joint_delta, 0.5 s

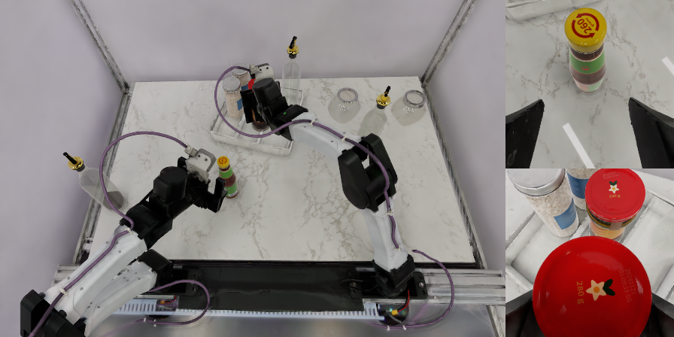R joints 37 126 103 -8 17 10, 509 36 145, 83 28 -49, 32 -95 -1, 64. L joints -32 42 28 -15 -1 0, 235 164 151, 75 -45 -48, -51 -86 -1, 84. Camera -174 0 949, 49 6 -87, 2 -100 -5

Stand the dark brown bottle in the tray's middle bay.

R521599647446548514459 L500500500500500500501
